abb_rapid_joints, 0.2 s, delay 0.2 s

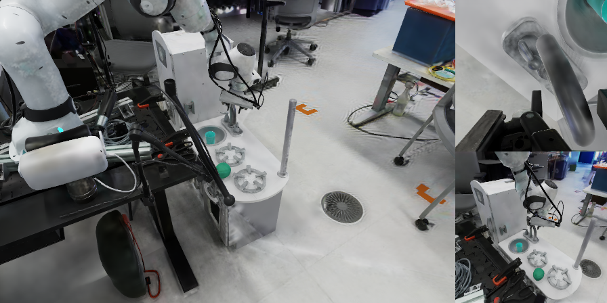R joints -1 64 9 -88 24 153 -71, 664 129 150, 4 34 -94, -80 58 18, 47. Camera 140 -883 886, 33 68 -66, 90 -44 0
MoveAbsJ [-1.2,63.6,9.2,-88.4,24.1,153.3,-71.1], vmax, fine, tool0;
g_MoveTo 47.5;

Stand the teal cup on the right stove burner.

MoveAbsJ [-2.7,57.0,9.1,-93.6,24.2,151.4,-71.2], vmax, fine, tool0;
g_MoveTo 53.8;
